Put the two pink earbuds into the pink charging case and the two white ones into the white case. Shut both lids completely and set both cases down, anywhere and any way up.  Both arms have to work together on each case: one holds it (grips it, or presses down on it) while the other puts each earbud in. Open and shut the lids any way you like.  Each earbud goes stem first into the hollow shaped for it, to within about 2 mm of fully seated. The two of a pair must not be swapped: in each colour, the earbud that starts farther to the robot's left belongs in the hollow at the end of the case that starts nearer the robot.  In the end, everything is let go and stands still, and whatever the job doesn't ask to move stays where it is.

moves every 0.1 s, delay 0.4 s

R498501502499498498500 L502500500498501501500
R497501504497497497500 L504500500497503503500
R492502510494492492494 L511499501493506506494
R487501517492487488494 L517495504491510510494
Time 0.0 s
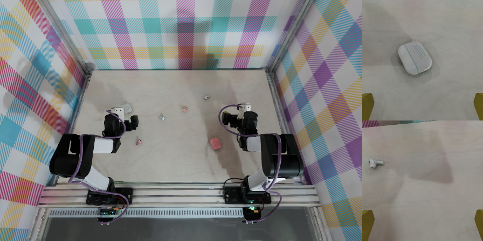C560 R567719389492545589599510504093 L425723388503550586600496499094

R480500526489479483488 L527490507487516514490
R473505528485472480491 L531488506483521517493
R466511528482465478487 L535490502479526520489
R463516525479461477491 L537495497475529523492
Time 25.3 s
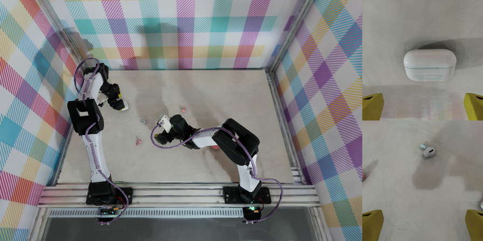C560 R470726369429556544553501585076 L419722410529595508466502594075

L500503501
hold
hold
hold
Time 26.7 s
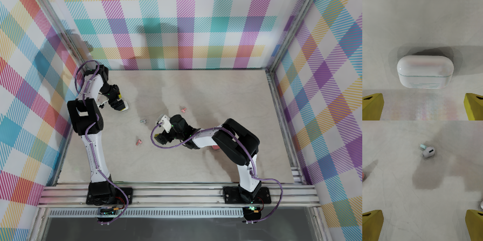C560 R470726369429556544553501585076 L418726411530595511462502592075

L504520502
L504518501
L504517500
L504517499497502500495
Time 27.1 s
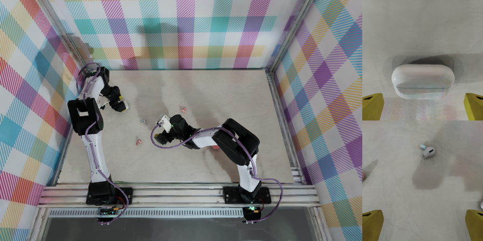C560 R470726369429556544553501585076 L418729412530595512462500592075

L504518498497502500495
L503517497497501500500
L503517497497501500500
L503516497497501500500
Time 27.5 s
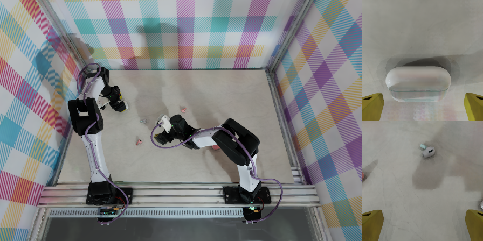C560 R470726369429556544553501585076 L418729413529595514462499592073

L503513499497501500500
L502513499497501500500
L502513498497501500500
L502511499
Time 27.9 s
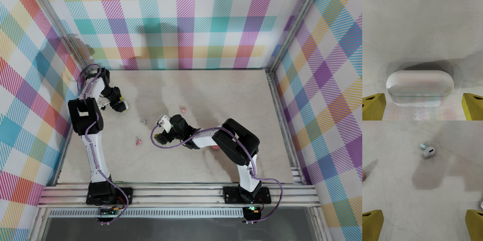C560 R470726369429556544553501585076 L418731413530595513462499592071

L502507499
L502503500
L501499501
L500498501501501500460
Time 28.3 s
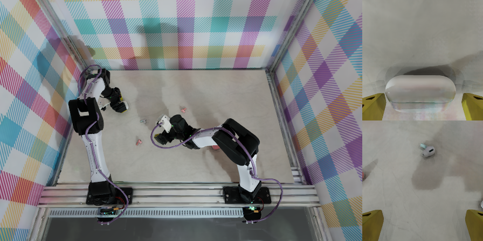C560 R470726369429556544553501585076 L418733412530595511462501592071

L499498501501500500460
L499498501501500500460
L499499501500500500460
L499499501500500500460
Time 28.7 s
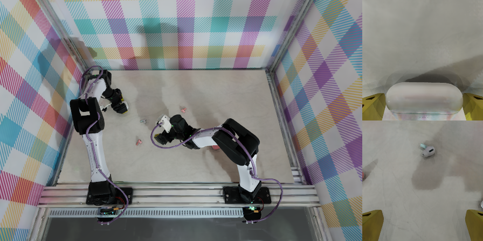C560 R470726369429556544553501585076 L419734412530595510462502593059

L499498501
hold
hold
hold
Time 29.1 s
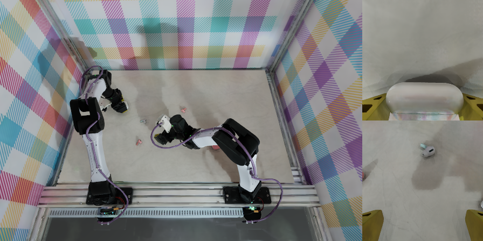C560 R470726369429556544553501585076 L419734412530595511462502593059

hold
L500501498
L500501498
L500501498
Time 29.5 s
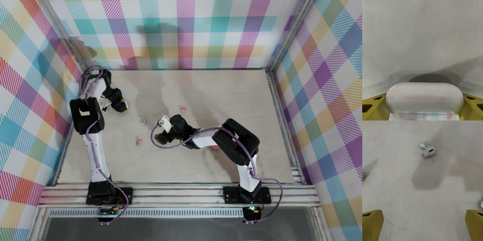C560 R470726369429556544553501585076 L419733413530595511462501593059

L500500498
hold
hold
hold
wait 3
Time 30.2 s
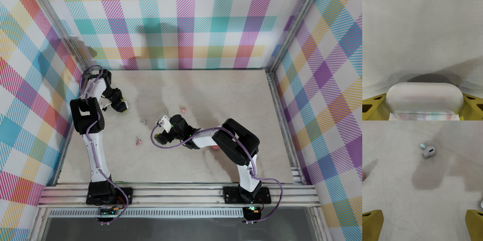C560 R470726369429556544553501585076 L419734412530595511462502593059

hold
R503500498 L500496500
R507500495 L500492500
R515500489 L502482498501502500490
R522499483 L504474496500503500490
R525495481501501502500 L512469489500507500490
R525491482503501503500 L520465483501512501490
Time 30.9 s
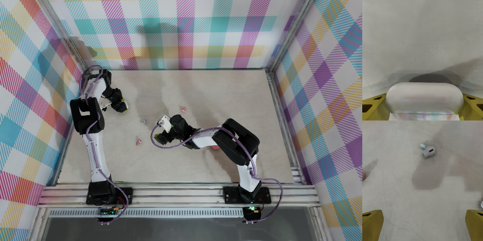C560 R471727369430556544553501585076 L419733412530595510462502593059

R523489484503502504500 L534468471501519501490
R523489485503502504500 L543465463502524501490
R517490489503501504500 L553465452503531502490
R513491493503501504500 L558469447503535502490
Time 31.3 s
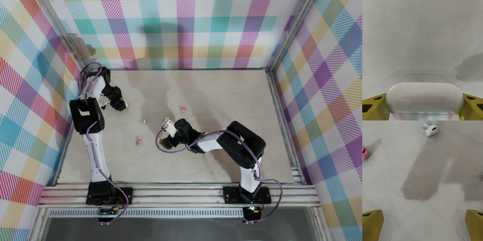C560 R479729361431559542553501585076 L420730411530595507466504594059

R506492498503501504500 L561479443503539502490
R503493501502501503500 L561487442503540502490
R501493503502502503500 L554494446503537502490
R501493503502501503500 L547498452504534502490
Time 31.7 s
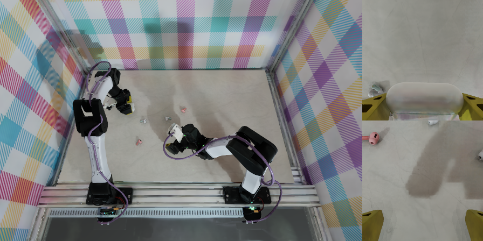C560 R485728356431558542553501585076 L436724398531595497493505600059

R501494503502501503500 L535499464505528501490
R501493503502502503500 L527500473507523500490
R501495502502501502500 L517505485508516500490
R501496502 L511508492509512500490
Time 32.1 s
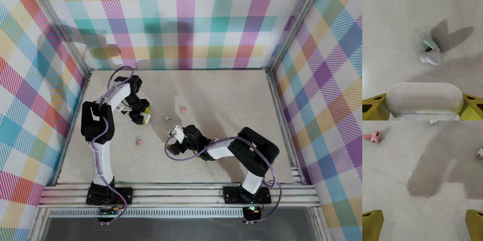C560 R486728355431558542553501585076 L457724379527595482533509594059

R501499502 L505509500509507499490
R501500501 L502509504509504499490
R501501501 L500508506508502499490
R501502500 L500508506507502500490
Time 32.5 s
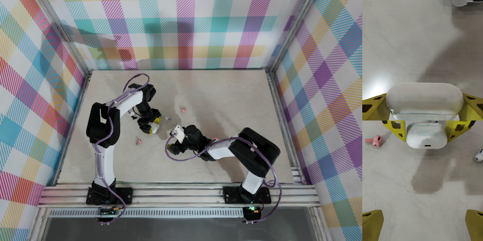C560 R485726356429556544553501585076 L465729370523594475551510585059

L500507506506501500490
L499507504505501501490
L498506502504501501490
L498505500504501501490
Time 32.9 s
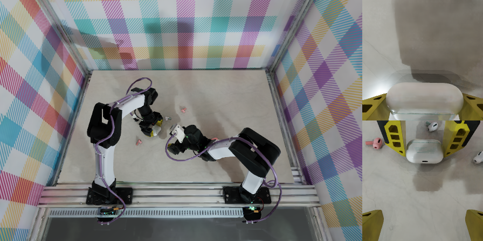C560 R485726356429555544553500585076 L466733370523595477553507584059

L497505500503501501490
L497504500503501501490
L498502501503501501490
L498502501503501501490
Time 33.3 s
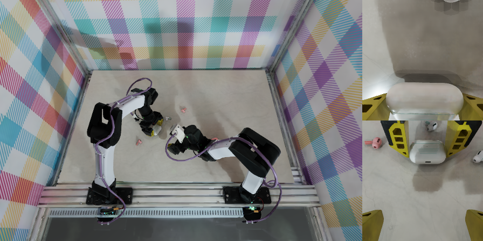C560 R486726356430555544553500585076 L466733371524595479554505584059

L498502500503501501490
L498501500503501501490
hold
hold
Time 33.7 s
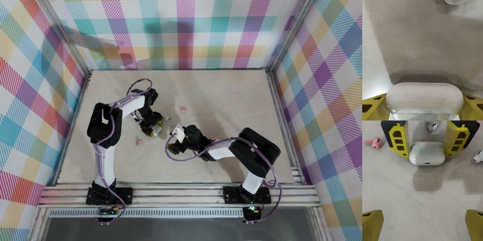C560 R486726356430555544553500585076 L466734371524595479554505584059

hold
R498500503 L498501500501501501514
R495498505 L498501500501500501509
R487496511 L499501500501500501516
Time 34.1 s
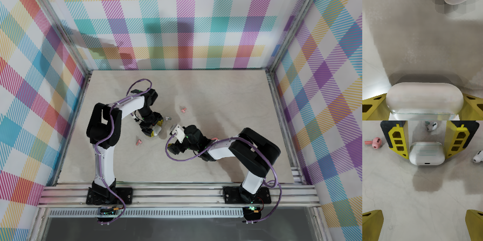C560 R486726356430555544553500585076 L466734371524595480554504584059

R478493517 L499501501501500501507
R471491523 L498496501501500501505
R471495524 L498491502
R474501522497500497500 L496479503502500501500
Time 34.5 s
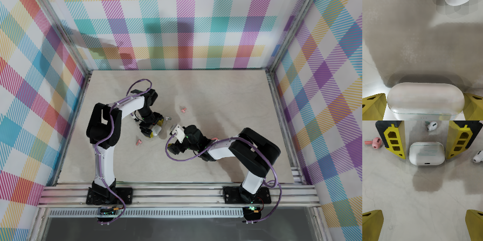C560 R485726356430555544553500585076 L466734371524595480554504584070

R476506520496500496500 L494467505502501501500
R480514515496500496500 L490454509506505502492
R485521512496500496500 L487443511510510502492
R492525506496500496500 L482436513516518505481
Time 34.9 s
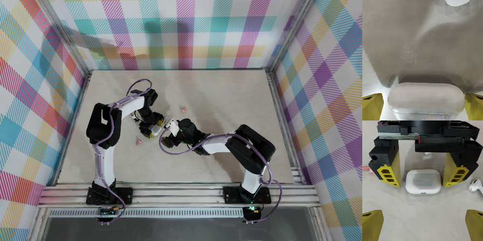C560 R477720363428552546554500584076 L466734371524595480555504584075

R495524504497500497500 L476435514520523508485
R495515503 L469431518525529512473
R495509504 L464427521528534516480
R495505505 L462425524528535520472
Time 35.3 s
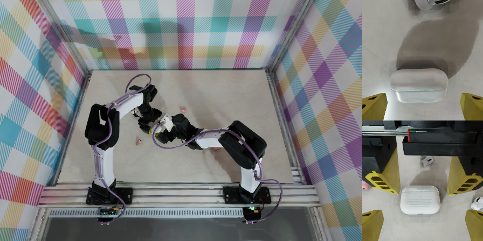C560 R472722368429554545554500584076 L464724374520597487562497578061

R495504504 L461425525527535522482
R494504504 L465434521523529522482
R494505504 L468443517519524521491
R495503504 L474455512514517517494
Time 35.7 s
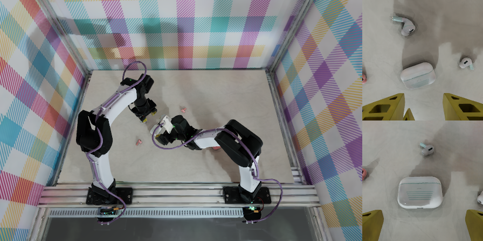C560 R472725368430555544554501584076 L457707381508599510584488554026

R496499503 L480463509511512512500
R497497502 L485470506508507507500
R498497501 L489474504506503503500
L491475503506501501500
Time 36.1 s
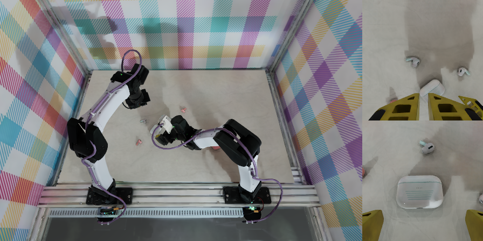C560 R472727368430556544554501584076 L450693387495596529596497527005

L492476502505500500500
L493477502505499500500
L494477502505499499500
L495480502505499499500
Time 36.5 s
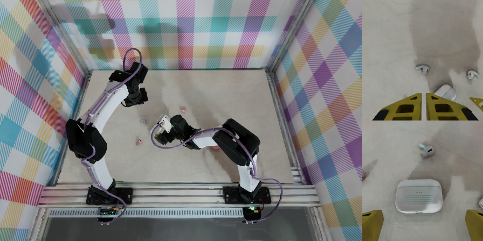C560 R471726369430555544554501584076 L448692388491595531598502521003

L497487500503499499500
L499495500
hold
L500503501
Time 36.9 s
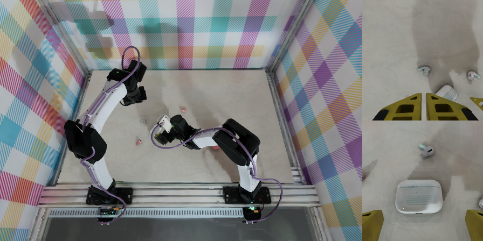C560 R471726369430555544554501584076 L447687389491594534598501521003

L500503501
L500503501
L501503501
L501503501
